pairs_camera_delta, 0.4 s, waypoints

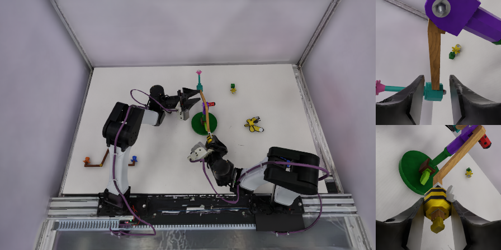R 95 63 939, -32 -77 55, 65 -60 -46, 34. L 44 -131 1022, 99 -12 3, 8 83 55, 33. Camera 968, -3 -48 -88

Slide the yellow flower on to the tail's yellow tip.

R: position x=-1 y=-5 z=+1 rotation rx=+0.1 ry=-0.2 rz=+0.0 grip=-34 | L: position x=+12 y=-6 z=+7 rotation rx=-0.3 ry=-1.0 rz=-1.7
